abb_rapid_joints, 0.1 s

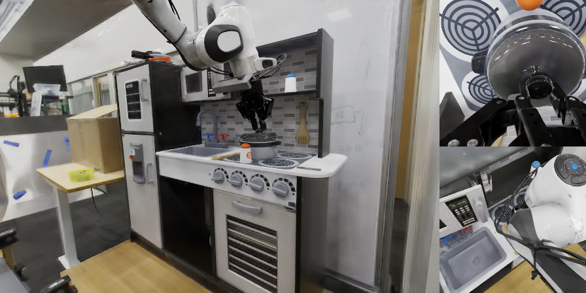R joints 2 38 -19 -89 18 144 -12, 767 -177 103, 33 -8 -94, 23 97 0, 31. Camera 109 -468 146, 82 56 -15, 56 -83 -3
MoveAbsJ [2.5,37.9,-18.8,-88.6,17.7,143.7,-11.5], vmax, fine, tool0;
g_MoveTo 30.9;

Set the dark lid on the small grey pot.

MoveAbsJ [2.4,38.0,-18.6,-88.8,17.9,144.0,-11.7], vmax, fine, tool0;
g_MoveTo 0.2;
